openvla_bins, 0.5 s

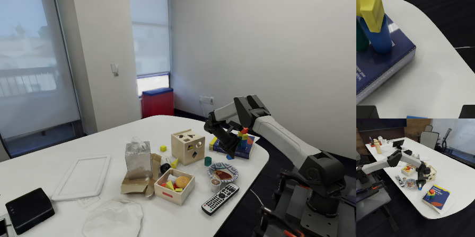R 284 201 1004, 67 63 40, 30 26 -92, 27. Camera 602, -2 -93 -36

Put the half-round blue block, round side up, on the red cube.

137 56 112 130 96 115 53
